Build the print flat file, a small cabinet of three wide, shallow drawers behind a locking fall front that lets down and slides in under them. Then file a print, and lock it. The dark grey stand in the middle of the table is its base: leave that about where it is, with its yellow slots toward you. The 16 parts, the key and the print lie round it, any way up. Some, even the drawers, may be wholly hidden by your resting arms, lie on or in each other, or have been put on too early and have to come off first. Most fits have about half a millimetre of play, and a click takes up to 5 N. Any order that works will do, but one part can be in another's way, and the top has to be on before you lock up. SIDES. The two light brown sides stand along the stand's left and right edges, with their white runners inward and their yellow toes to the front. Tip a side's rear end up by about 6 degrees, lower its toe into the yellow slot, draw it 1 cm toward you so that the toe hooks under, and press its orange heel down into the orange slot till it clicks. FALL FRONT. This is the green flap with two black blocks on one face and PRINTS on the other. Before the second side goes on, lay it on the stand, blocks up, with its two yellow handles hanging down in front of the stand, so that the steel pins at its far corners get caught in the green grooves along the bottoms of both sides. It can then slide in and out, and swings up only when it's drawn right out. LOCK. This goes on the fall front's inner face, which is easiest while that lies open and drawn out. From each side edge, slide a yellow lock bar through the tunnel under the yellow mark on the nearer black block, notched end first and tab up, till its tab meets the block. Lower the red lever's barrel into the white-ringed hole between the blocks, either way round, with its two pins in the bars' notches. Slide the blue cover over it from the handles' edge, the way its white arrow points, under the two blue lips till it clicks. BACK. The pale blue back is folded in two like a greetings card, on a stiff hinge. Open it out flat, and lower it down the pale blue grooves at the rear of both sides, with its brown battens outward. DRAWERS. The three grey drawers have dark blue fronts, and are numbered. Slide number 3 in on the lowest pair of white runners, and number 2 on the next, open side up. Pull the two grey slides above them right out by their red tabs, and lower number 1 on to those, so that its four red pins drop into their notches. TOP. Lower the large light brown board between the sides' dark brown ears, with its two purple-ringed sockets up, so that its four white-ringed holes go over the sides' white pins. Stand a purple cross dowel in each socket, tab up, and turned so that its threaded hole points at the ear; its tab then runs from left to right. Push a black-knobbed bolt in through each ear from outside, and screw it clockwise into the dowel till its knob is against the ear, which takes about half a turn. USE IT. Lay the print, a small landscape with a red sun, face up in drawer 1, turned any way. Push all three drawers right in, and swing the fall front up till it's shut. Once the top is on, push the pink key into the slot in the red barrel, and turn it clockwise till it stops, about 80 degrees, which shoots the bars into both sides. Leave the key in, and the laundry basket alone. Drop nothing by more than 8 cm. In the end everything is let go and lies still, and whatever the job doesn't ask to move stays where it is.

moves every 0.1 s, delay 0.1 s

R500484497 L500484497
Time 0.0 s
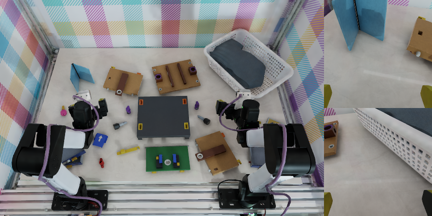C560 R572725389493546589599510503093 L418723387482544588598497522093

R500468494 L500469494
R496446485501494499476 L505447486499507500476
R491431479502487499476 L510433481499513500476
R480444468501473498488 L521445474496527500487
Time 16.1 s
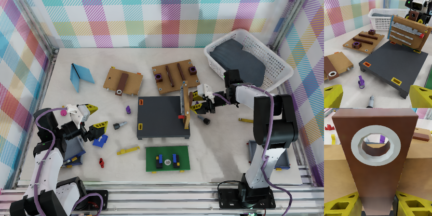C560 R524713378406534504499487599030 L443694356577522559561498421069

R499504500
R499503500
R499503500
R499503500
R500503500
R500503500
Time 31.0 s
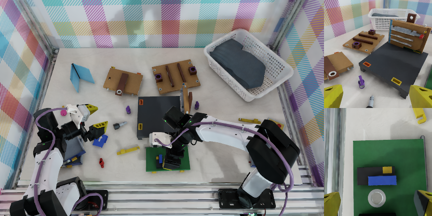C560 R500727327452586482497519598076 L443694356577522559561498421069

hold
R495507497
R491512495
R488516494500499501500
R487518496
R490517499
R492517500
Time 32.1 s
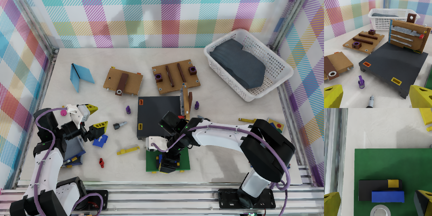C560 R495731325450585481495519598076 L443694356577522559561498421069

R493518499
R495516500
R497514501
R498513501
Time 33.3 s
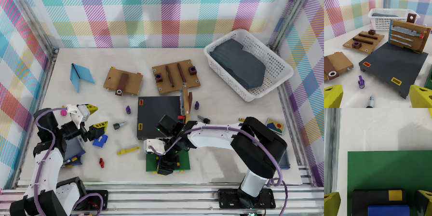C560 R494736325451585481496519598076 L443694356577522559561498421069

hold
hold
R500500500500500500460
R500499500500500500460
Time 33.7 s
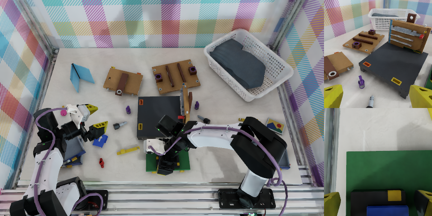C560 R494736325451585481496519598057 L443694356577522559561498421069

R501500500500500500460
R501500500500500500460
R501500500500500500460
R501500500500500500460
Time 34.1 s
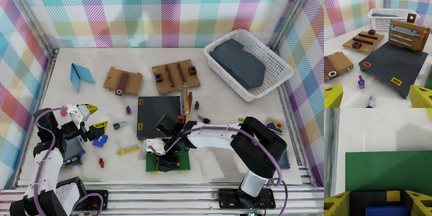C560 R494736325451585482497519598052 L443694356577522559561498421069

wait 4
R501491500
R501481500
R501468500
R500455501
R498434502
R496418504502500504490
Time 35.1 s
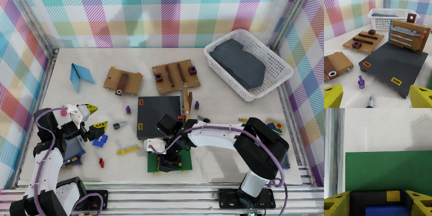C560 R495730324454587480498521598052 L443694356577522559561498421069

R497406503502500504490
R502404499
R504407499500500500490
R506410500500500498490
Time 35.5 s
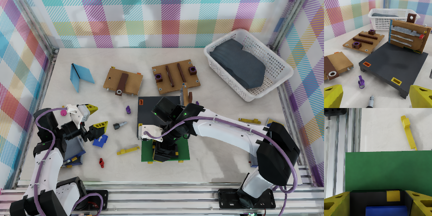C560 R490704327450585483497518598052 L443694356577522559561498421069

R499425517504500498490
R491443534507500496490
R483480550509501494490
R479503560511501494490
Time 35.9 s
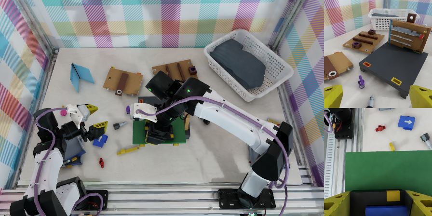C560 R484682337447585490497510599052 L443694356577522559561498421069

R484529551511500495490
R485542543511499498490
R489553528510499501490
R488561521509499504490
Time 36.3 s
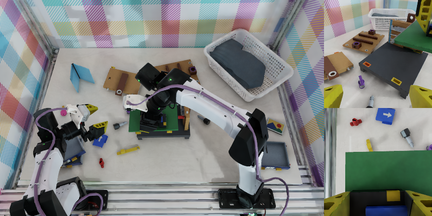C560 R481698348455589494499506600052 L443694356577522559561498421069

R488559518508499505490
R485548519509499508490
R483531521510499510490
R486522520509499509490
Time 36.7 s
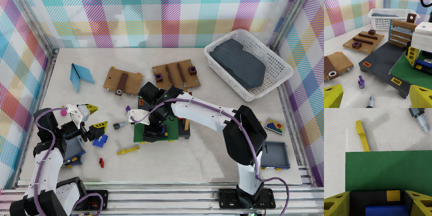C560 R482720348458590494499506600052 L443694356577522559561498421069

R492513518508499508490
R497509517507499507490
R502508514506499506490
R504506513506499506490
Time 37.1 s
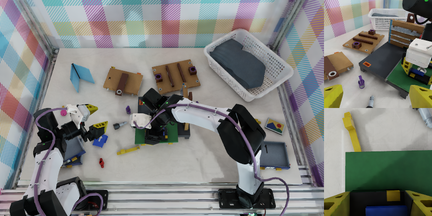C560 R483728350456590497499503600052 L443694356577522559561498421069

R500499511505499506490
R501496506503500504490
R502494503
R502494502
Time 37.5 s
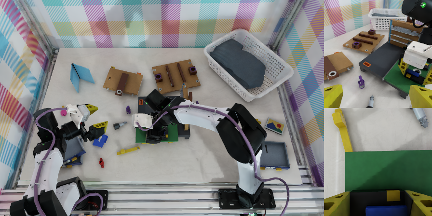C560 R483729353452588500498499600052 L443694356577522559561498421069

R503493502
R503493502
R503493502
R502493501
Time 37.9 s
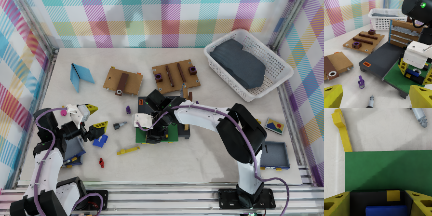C560 R483729353452588500498499600052 L443694356577522559561498421069

R501494501
R499494500
R499494499
R498494499
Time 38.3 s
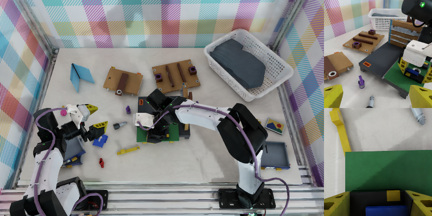C560 R484729353452588500498499600052 L443694356577522559561498421069

R498494500
R497495500
R497496501
R497497501
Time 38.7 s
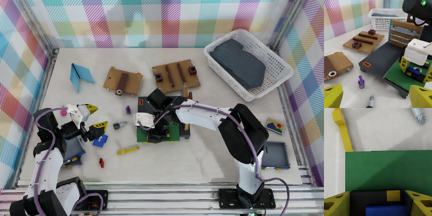C560 R484728353452588500498499600052 L443694356577522559561498421069

R497498501
R497498501
R497498501
R497498501
R497498501
R497498501
R497498501
R498498501
R498498502
R499501503
R500503504500500500490
R504504504
R508504504
R511504503
R512505501
R512505498
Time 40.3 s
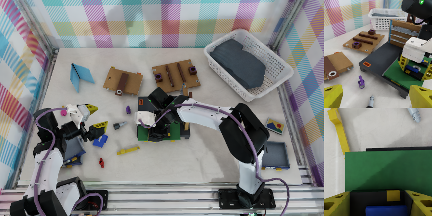C560 R486728355452587501500499600052 L443694356577522559561498421069

R512506497499499499490
R513507497
R513507497
R512508497
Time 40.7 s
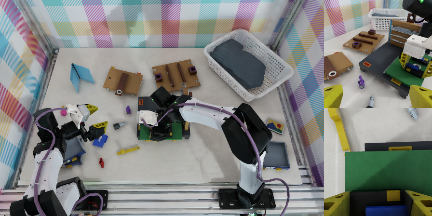C560 R487727354450587501499499600052 L443694356577522559561498421069

R511509498
R511510498499500497490
R511510498500501497490
R511510498500501496490
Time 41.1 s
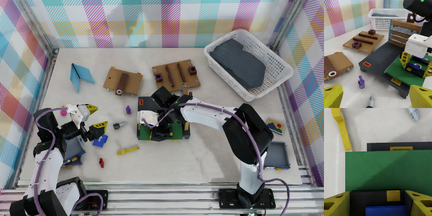C560 R487727354450586500498499600052 L443694356577522559561498421069

R510509499499501496490
R509509499499502496490
R509509500498502496490
R509509500498502496490
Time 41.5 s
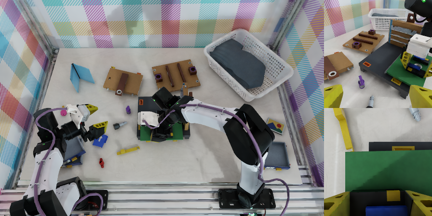C560 R488727354449586500497498600052 L443694356577522559561498421069

R508507500498502496490
R508507500498502496490
R507507501499502497490
R506506501499502497490
R506506500499502497490
R506506500498502497490
R506506500499502497490
R506506500499502497490
R505505500499502497490
R506505500499502497490
R506505500499502497490
R505505500499502497490
R505505500499502497490
R505505500499502497490
R505505500499502497490
R502502500499501499490
R499499500500500500490
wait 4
R500499500500500500523
R500500500500500500523
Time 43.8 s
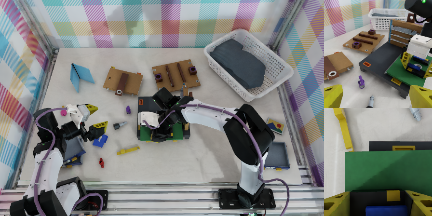C560 R488728354449586501497498600053 L443694356577522559561498421069

R499499500500500500520
R487494496501496504500
R484494494502495505500
R485493496502495505500
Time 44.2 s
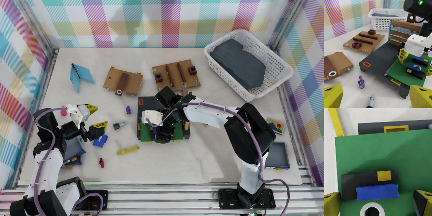C560 R492729356454589502502499600073 L443694356577522559561498421069

R488485495501495505500
R491477495501495505500
R494471498501496505500
R496465500501497505500
R495467502502497506500
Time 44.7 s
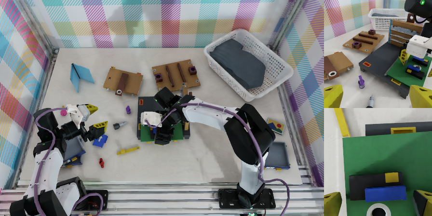C560 R492728354455589500501500600073 L443694356577522559561498421069

R494472502502497506500
R494479501502497506500
R494482501502497506500
R494481502502497506500
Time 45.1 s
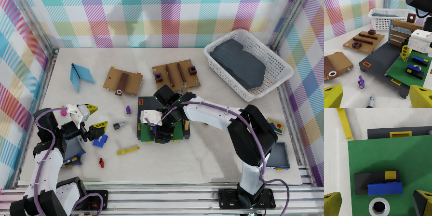C560 R492725354455589500501500600073 L443694356577522559561498421069

R494481502502497506500
R494483502502497505500
R494487502502498504500
R496493501
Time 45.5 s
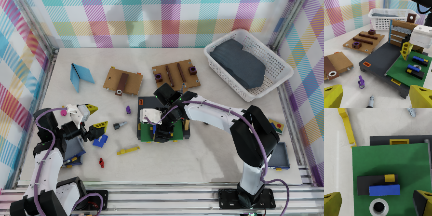C560 R490721354451587501498498600073 L443694356577522559561498421069

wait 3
R497508500500500500500
R495513500500499500500
R494517500499499501500
R493520501
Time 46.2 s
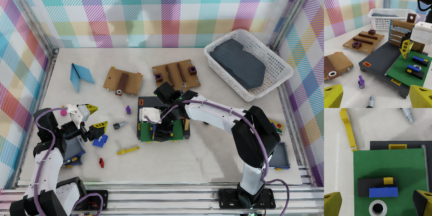C560 R490720354450587501497498600073 L443694356577522559561498421069

R493522501499499500500
R495526500
R497529499
R497530498
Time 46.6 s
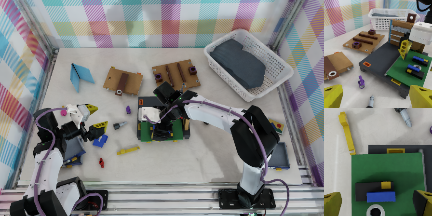C560 R488721355448586501497497600073 L443694356577522559561498421069

R498532497
R499532496498499498500
R499530496498499498500
R499526497
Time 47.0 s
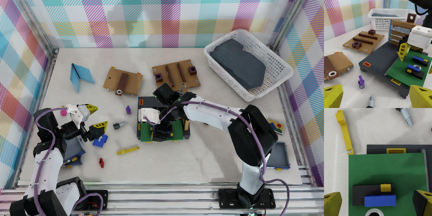C560 R488723355448586501497497600073 L443694356577522559561498421069

R499524497
R499524497498499498500
R500524496498499498500
R501521496498499497500
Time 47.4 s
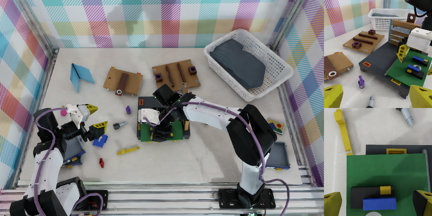C560 R488726355449586500496497600073 L443694356577522559561498421069

R500511498
R498502501
hold
hold
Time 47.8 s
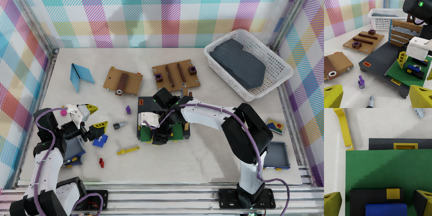C560 R488729354450586499496498600073 L443694356577522559561498421069

hold
hold
R501499501500501500460
R501499501500501500460
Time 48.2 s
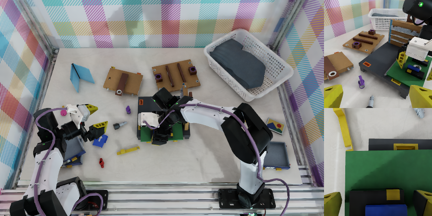C560 R488729354449586499495498600054 L443694356577522559561498421069

R501500500500501500460
R501500501500501500460
R501500501500501500460
R501500501500501500460
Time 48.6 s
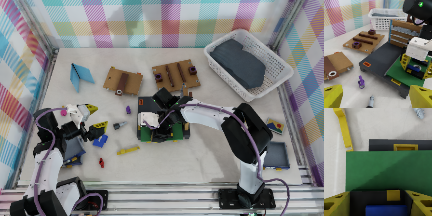C560 R488729354449586499495498600052 L443694356577522559561498421069

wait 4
R504500501500502499490
R507501501500504499490
R507501501500504498490
R509502499499504498490
R511503498499504497490
R512503498499504496490
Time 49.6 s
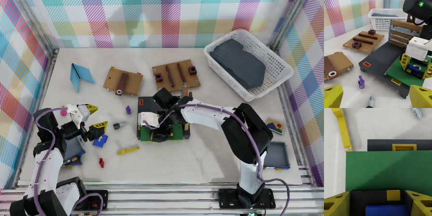C560 R488729354449586500497498600052 L443694356577522559561498421069

R511503497498503496490
R511504496498502496490
R511504496498502496490
R511504496498502496490
R511503496498502496490
R511504496498502496490
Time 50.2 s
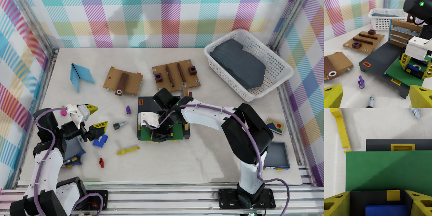C560 R488729354449586501498498600052 L443694356577522559561498421069

R510503497498502496490
R508503498499502497490
R507503498499501497490
R507502498
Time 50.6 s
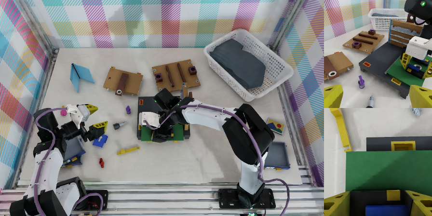C560 R489729354449586501499498600052 L443694356577522559561498421069

R505502499
R505502499
R504502499
R504502498
R503502499
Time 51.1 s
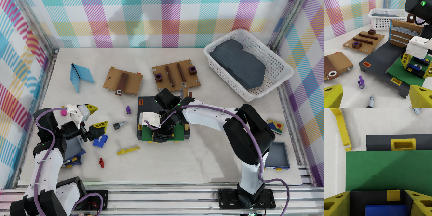C560 R489729354449586501499499600052 L443694356577522559561498421069

R503502499
R503502499
R503502499
R503502499
R503502499
R503502499
R502502499
R502502499
R502502499
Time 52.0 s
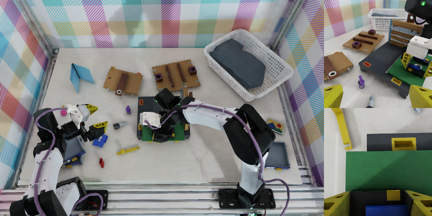C560 R489729354450587501499498600052 L443694356577522559561498421069

R501502499
R501502499
R501501499
R501502499
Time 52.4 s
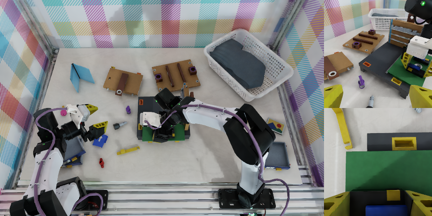C560 R490729354450587501498498600052 L443694356577522559561498421069

R501502499
hold
hold
hold
hold
R500501500
R500500501500500500490
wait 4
R500500501500500500523
R500500500500500500523
R499499501500500501520
R495499501501499503500
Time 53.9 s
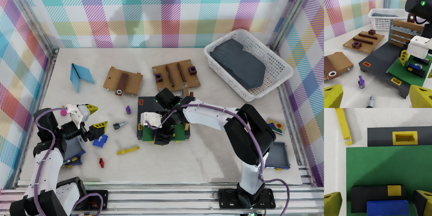C560 R491729354452588500499499600073 L443694356577522559561498421069

R495499501501499503500
R495499501501499503500
R497490501501499503500
R499482501501499503500
R500476501501499503500
R499470502501499504500
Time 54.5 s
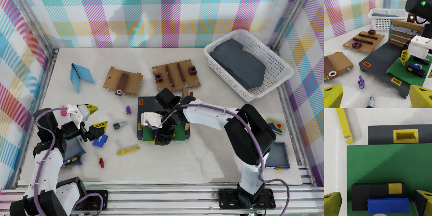C560 R493729353455589500499500600073 L443694356577522559561498421069

R494471504502499506500
R488471506503499509500
R483472508505498511500
R481472509505498512500
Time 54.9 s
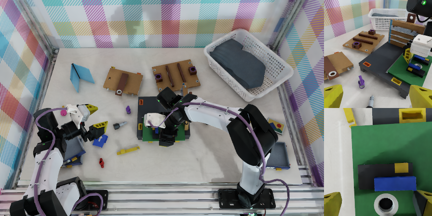C560 R497729352460592497501503600073 L443694356577522559561498421069

R480472509506498512500
R479472510506498513500
R479472510506498513500
R479474510506498512500
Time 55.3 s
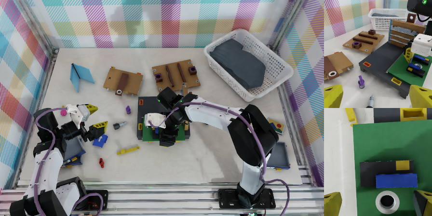C560 R497727352460591498501503600073 L443694356577522559561498421069

R482480508504498511500
R486488506503498508500
R490495504502499505500
R493498504502499503500
